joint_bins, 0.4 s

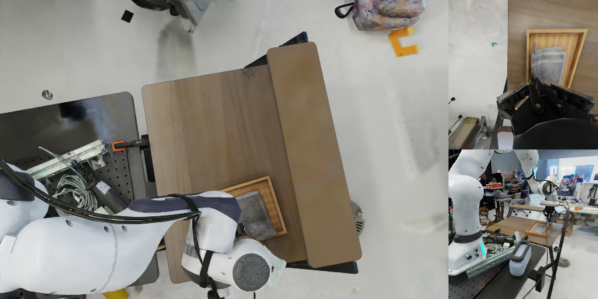R joints -13 34 -5 -107 4 142 -29, 612 -190 104, 1 1 -100, -17 99 1, 9. Camera 575 -46 1121, 2 12 -99, 99 -13 0

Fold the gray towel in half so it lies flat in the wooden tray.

128 128 128 128 128 128 128 0
